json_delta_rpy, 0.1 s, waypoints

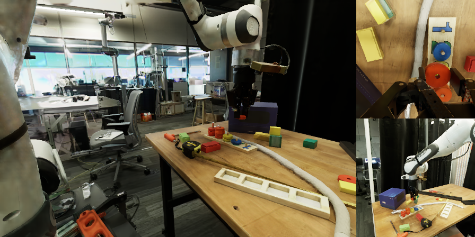R 635 29 113, -3 1 -100, -99 14 4, 36. Camera 63 -302 246, 62 75 -22, 76 -65 -3

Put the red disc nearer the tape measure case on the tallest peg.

{"arm": {"position": {"x": -9.8, "y": 60.7, "z": -3.0}, "rotation": {"roll": -0.5, "pitch": -2.1, "yaw": -4.1}, "grip": 0.00}}
